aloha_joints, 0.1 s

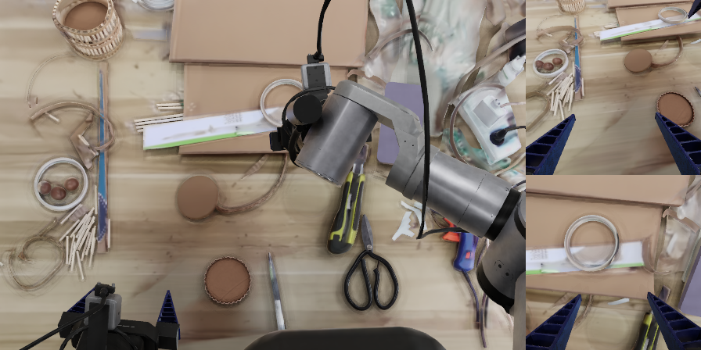R joints -66 -30 61 -75 -48 71 -34, 483 -74 74, 36 5 -93, 7 -100 -3, 89. L joints 50 17 -12 -140 12 29 93, 237 216 104, 79 -13 -60, -15 -99 2, 103. Camera 133 25 1136, 26 -1 -97, -4 -100 0
[0.869, 0.303, -0.208, -2.445, 0.203, 0.498, 1.629, 1.00, -1.147, -0.520, 1.060, -1.317, -0.832, 1.241, -0.595, 0.86]

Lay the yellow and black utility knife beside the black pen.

[0.869, 0.303, -0.208, -2.445, 0.203, 0.498, 1.629, 1.00, -1.111, -0.565, 1.050, -1.425, -0.835, 1.310, -0.501, 0.54]
